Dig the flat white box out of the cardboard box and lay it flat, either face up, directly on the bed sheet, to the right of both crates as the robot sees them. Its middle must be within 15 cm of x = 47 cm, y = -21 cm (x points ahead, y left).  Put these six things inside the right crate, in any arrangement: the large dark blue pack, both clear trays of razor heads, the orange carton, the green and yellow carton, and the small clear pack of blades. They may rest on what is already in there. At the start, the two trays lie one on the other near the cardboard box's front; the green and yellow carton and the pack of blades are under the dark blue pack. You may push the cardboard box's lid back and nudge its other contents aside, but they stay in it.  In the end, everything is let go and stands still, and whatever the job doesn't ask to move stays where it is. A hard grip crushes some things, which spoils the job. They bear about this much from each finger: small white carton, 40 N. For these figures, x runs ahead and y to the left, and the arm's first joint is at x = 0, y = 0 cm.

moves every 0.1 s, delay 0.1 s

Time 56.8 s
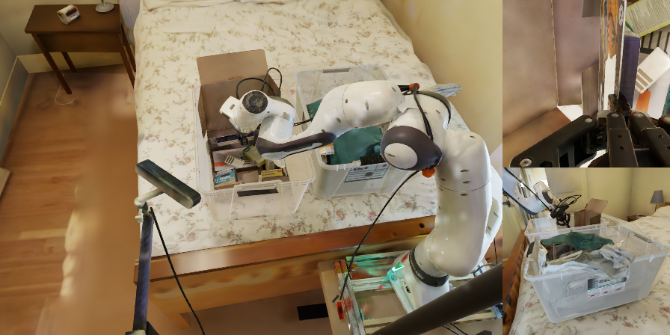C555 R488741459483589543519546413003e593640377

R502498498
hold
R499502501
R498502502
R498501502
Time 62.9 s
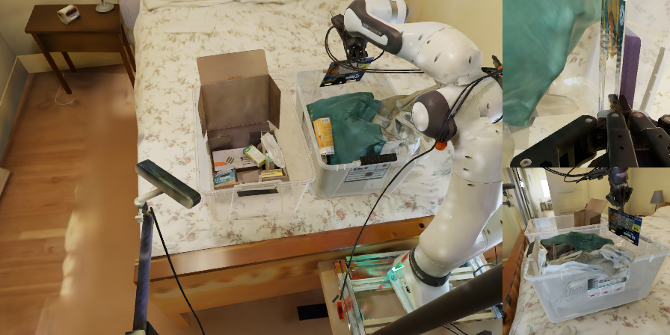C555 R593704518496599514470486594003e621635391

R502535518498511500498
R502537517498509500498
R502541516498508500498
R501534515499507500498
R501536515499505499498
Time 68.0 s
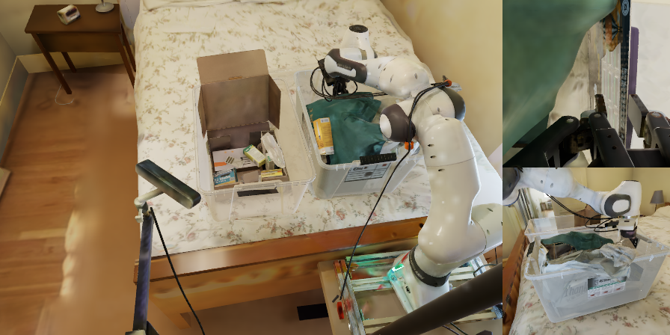C555 R593757529498600504482496598027e616663411

R505435483500500499500
R506438478501500498500
R505434475502500498500
R502428467502499498500
R500425461502497499500
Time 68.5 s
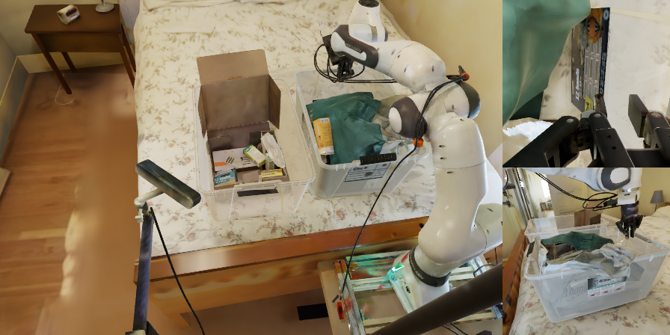C555 R592731531496599511482489598027e618652405

R494434449501490498540
R490445440499484497540
R486464433497478495537
R484479432496475495527
R491492444496480496518
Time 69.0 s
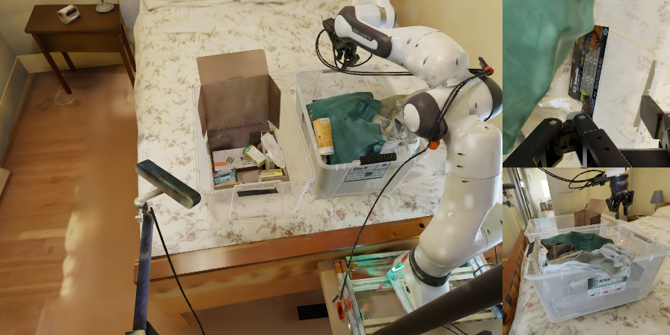C555 R585707520495599515468484594052e618638393

R492496445496479496509
R492496445496477495500
R496496453497481496500
R493495450497480496500
R491494446497477496500
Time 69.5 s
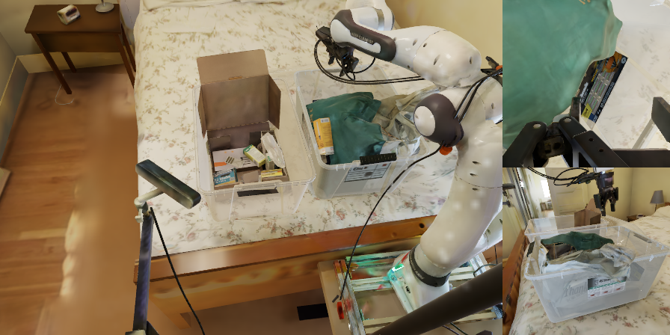C555 R578705507495599512447488584066e619631385

R488494442497473496500
R486494438496472496500
R487495437496471495500
R488497437496471495500
R490499438496471495500
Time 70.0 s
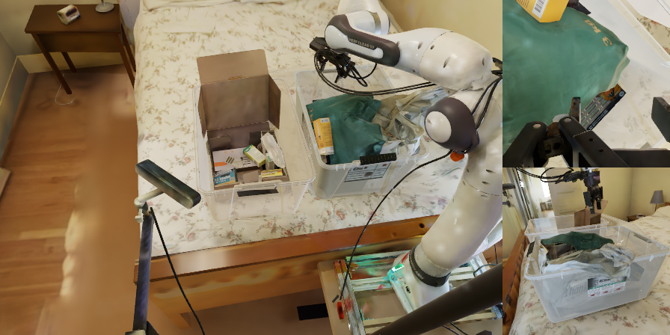C555 R569702493495599509424490564066e620626377

R491501438495471495500
R491503439495471495500
R492504440495471496500
R492504442495471496500
R494504445495473496500
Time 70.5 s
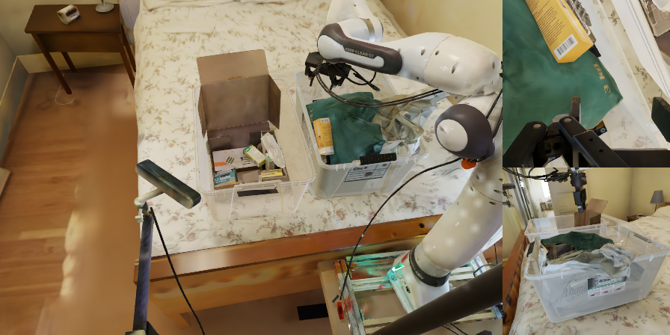C555 R559702477495600503407494535066e621623370

R499503454496479496500
R502503458496482496500
R504503463497483496500
R505503465497485497500
R506503468497487497500
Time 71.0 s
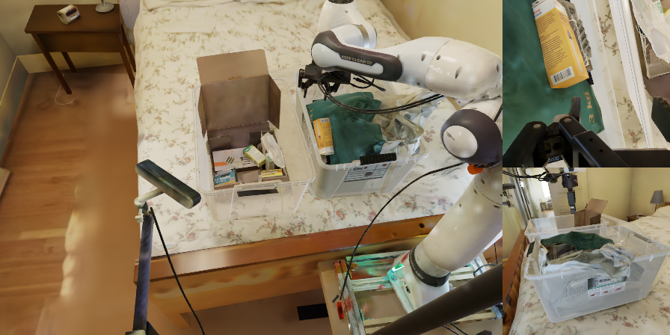C555 R554702466497600499401497513066e621622367

R508502470497489497500
R508502472498490497500
R508502473498490497500
R508502473498490497500
R509502474498491497500
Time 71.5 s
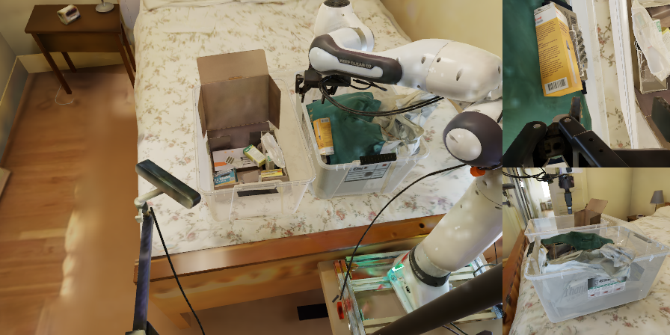C555 R551703462497600498400497503066e621621365

R510502476498492497500
R512501479498494497500
R513501481498495497500
R514501482498496497500
R513501482498496497500
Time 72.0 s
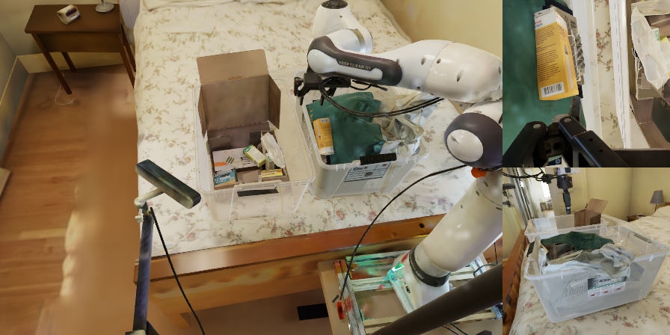C555 R550703460498600497400498498066e621621364

R513501483498497497500
R512501485499497498500
R509500490
R506501494
R503501498
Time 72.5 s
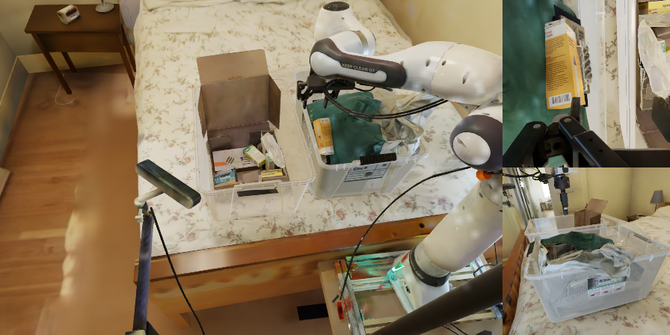C555 R553703456500600496400500495066e623620362

hold
R499501503
R498501504
R497501504
R497501503
R497501503
R497501503
R497501504
R497501504
R498500503
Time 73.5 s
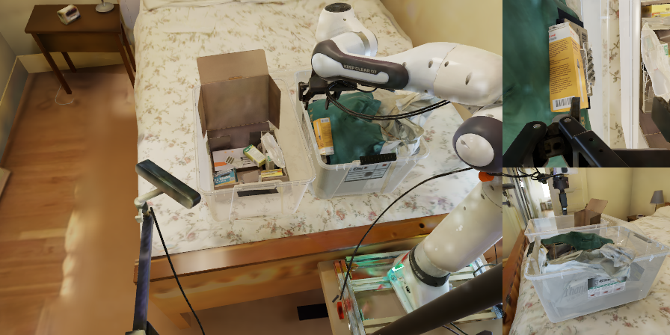C555 R554703455500600496400500495066e623619361

R498500502
R499499502
R499498501
R499499501
hold
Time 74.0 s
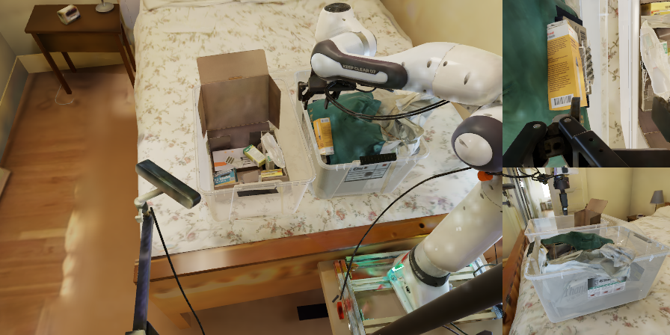C555 R554703456500600496400500495066e623620361

hold
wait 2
R487501500501496500500
R473503500502492501500
R460506501504488501500
R453508502505485501500
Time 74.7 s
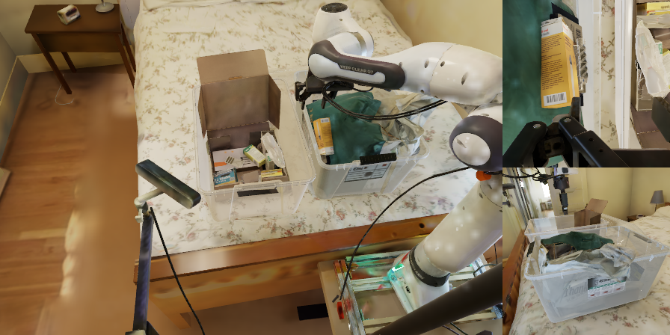C555 R550704456499600497400499491066e621620362

R451509504505485501500
R452510505505484501500
R452511507505484502500
R453511508505484502500
R455516508505485502500
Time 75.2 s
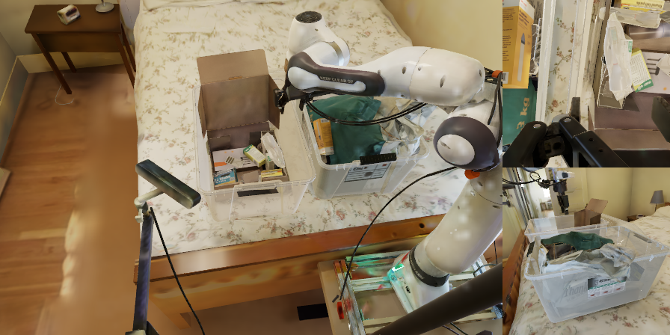C555 R532707456498600503404499472066e615623367

R457521508505485502500
R459524507504486501500
R463530507504487501500
R466534508503487501500
R469536508503488501500
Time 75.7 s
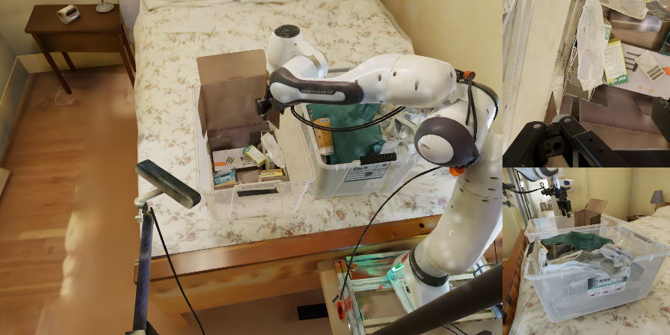C555 R517716457495600508410499456066e607628372

R473539508502489501500
R476541508502491501500
R479541507502491501500
R480542507502492501500
R482539506502492501500
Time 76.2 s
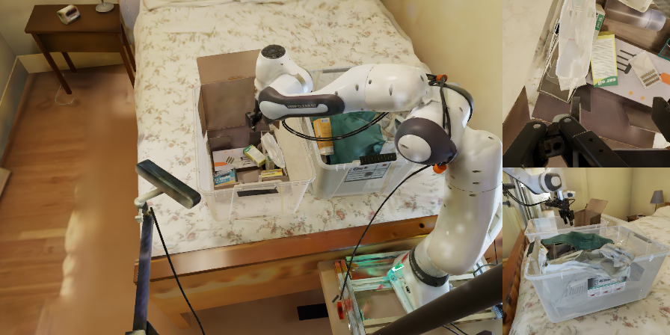C555 R509732459494599509416500446066e600635377

R483534506502493501500
R487522505502495501500
R489517504501496501500
R490513504501496501500
R491512503501496501500
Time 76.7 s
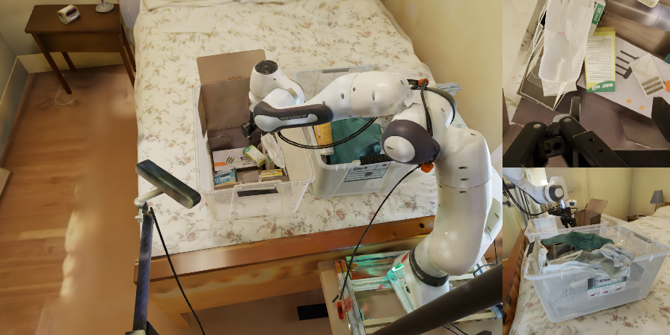C555 R504745460494599510420501440066e596641381

R491511503501496501500
R492510502501497501500
R492509502501497501500
R493508502
R493507502
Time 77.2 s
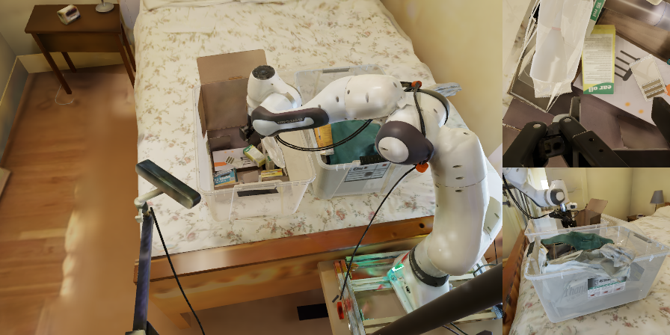C555 R503749461494599511422502438066e594643383

R493507503
R494505502
R495502502
R496500502
R497498501
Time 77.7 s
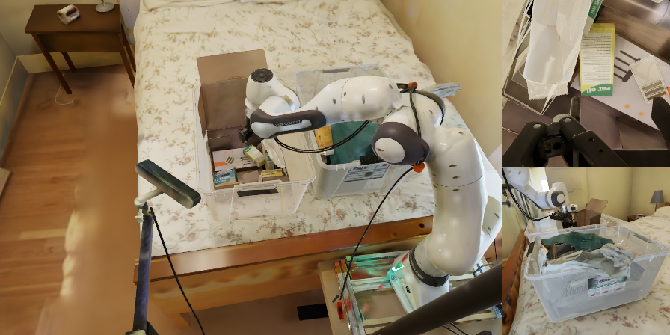C555 R502752461494599511422502437066e593645384

R497498501
R497498501
R498499501
hold
hold
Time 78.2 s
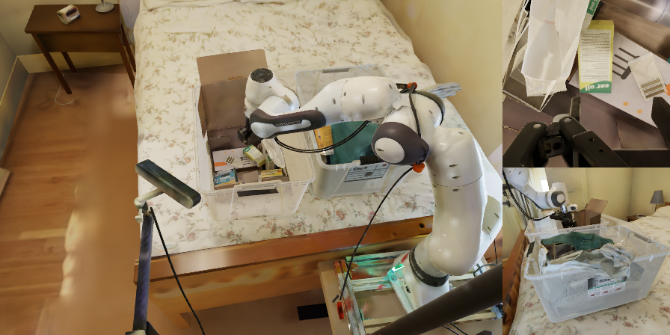C555 R501752461493599511422502437066e593645384

hold
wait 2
R498513504501497497500
R495526508502495494500
R491538511503493491500
R489546513503493489500
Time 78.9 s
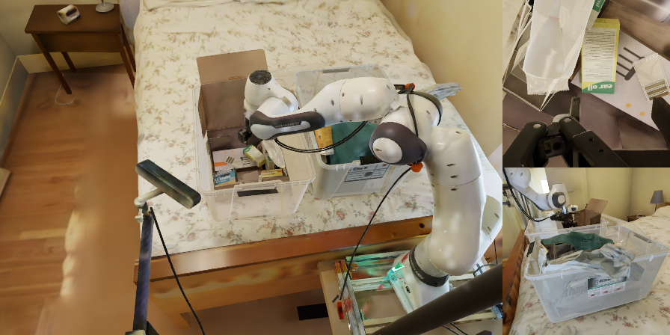C555 R501755463495599513425505434066e591648385

R488547513504493488500
R490545514503494490500
R492542513503496491500
R495537512502498494500
R498532511502499495500
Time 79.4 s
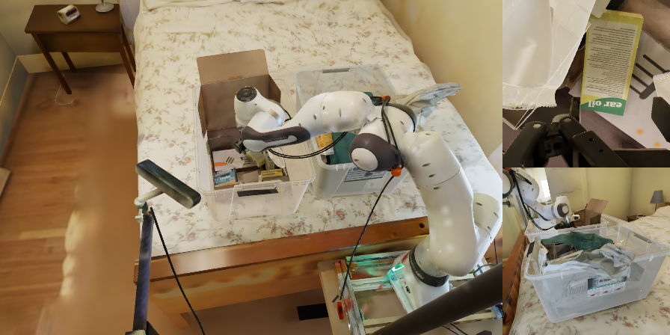C555 R498773466504599515431514429066e584661389

R499525509502499497500
R499519508502499497500
R498510506
R497503504
R497499503502500499460
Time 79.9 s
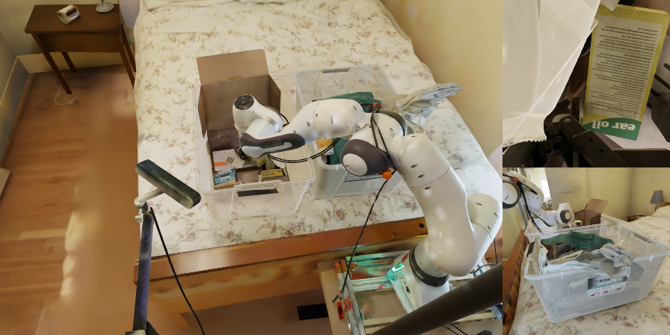C555 R498783469506599515432515428066e581669392

R498498502502500499460
R499499501501500499460
R499499501501500498460
R499500500501500499460
R500500500501500499460
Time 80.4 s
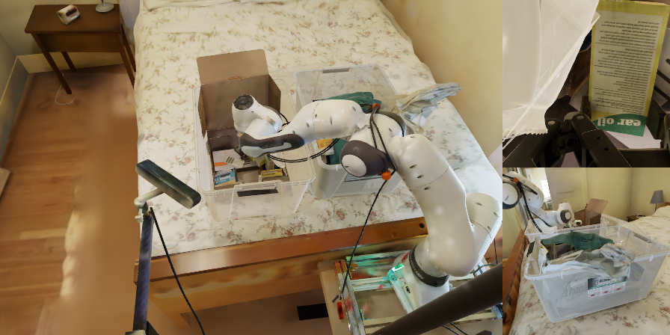C555 R498782469506598517432516428050e581670391

R500500499500501499460
hold
hold
hold
hold
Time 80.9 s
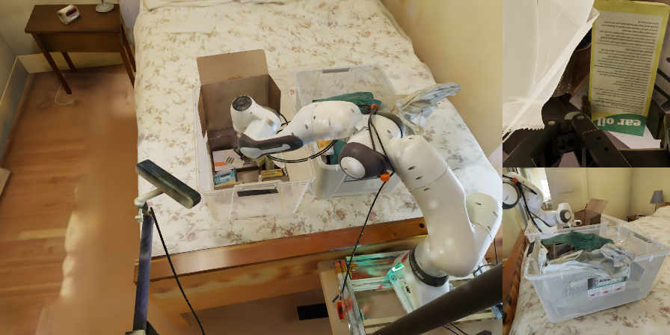C555 R498782470507598518433518428050e580670391

R496495498499501501490
R491490496
R486484495498500502490
R482479493498500503490
R480465491497500504490
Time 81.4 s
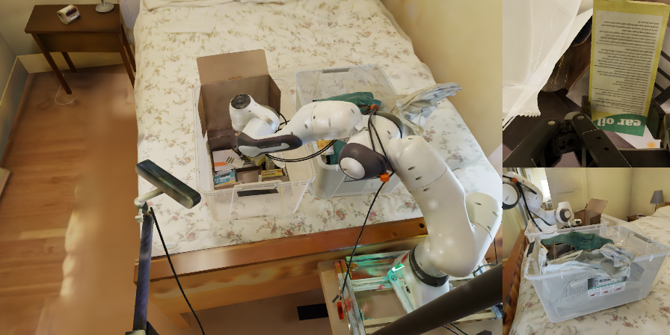C555 R496780469506598517432517429050e580670390

R481454489496499505490
R483442487496499505490
R486435486495498505490
R493449488496498504490
R499468491497498502490
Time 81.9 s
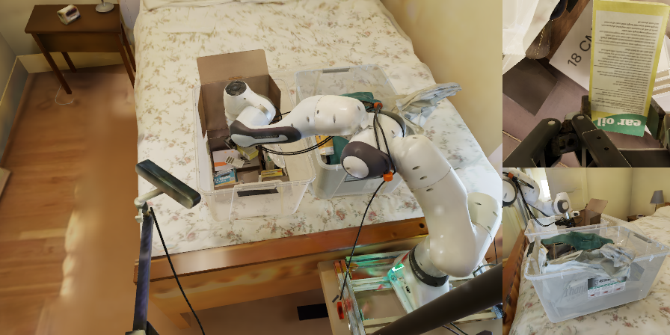C555 R487764466501599514430510429050e580667389

R504486494497498501490
R505496496498498501490
R505499496498498501490
R504498496498497501490
R504498497
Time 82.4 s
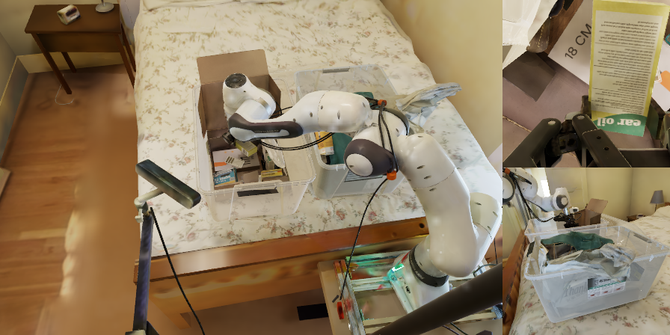C555 R487759465500599513430509429049e581664388

R503496497
R502496498
R501496498
R500497499
hold
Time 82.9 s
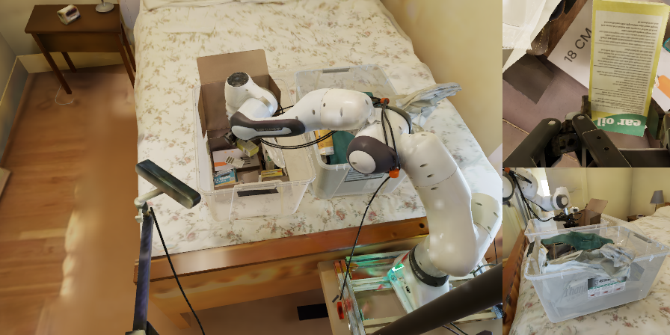C555 R488758464499599511432507427049e582663389

hold
R500502502
R500502502
R500501502
R499500502
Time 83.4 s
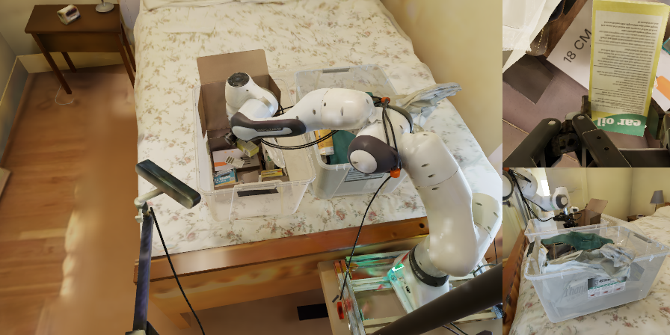C555 R488758464498599511432507427049e583661388

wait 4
R502486500501498499490
R505471498503495499490
R510449495504490498490
R516433490505487497490
R523424485505485495490
R527422481505484494490
R534425479505483494490
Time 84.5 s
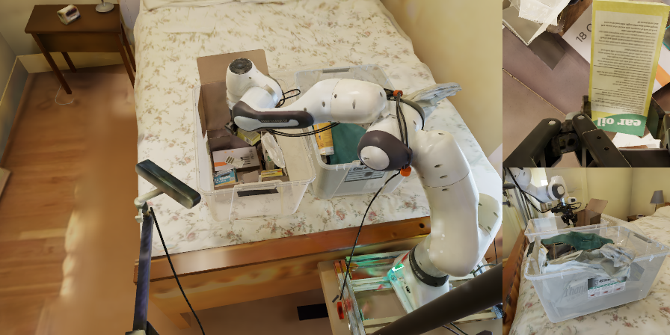C555 R488739465496598517442512420049e587652384

R540430479506483493490
R552440478506482492490
R561447476506482491490
R564462476505484492490
R563473477505487492490
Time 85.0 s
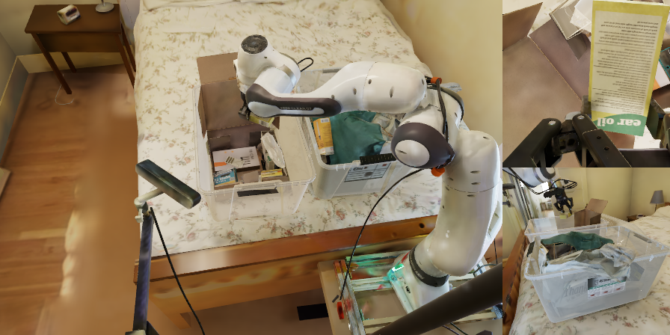C555 R500713460497597525461522410049e599635375

R560482478505488493490
R544491483504491495490
R543494484504491496490
R544495486505491496490
R549494486505490495490
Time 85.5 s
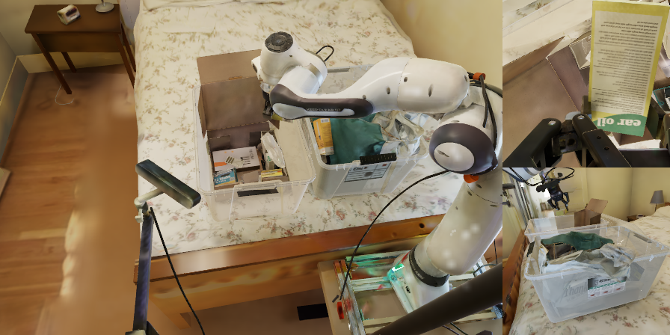C555 R518706455501596528474527407049e612624364

R540494489505493496490
R542494488505493496490
R544495487505492496490
R550496487505490496490
R540497490505492497490
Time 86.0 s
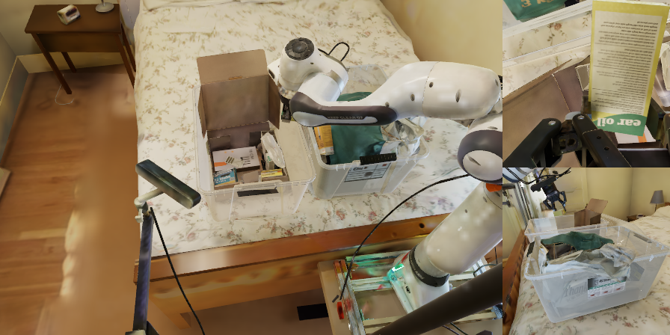C555 R532704451503595532484532407049e621619355

R542501489505492497490
R543505488505491496490
R547510486506490495490
R538507489505493496490
R538511489505493497490
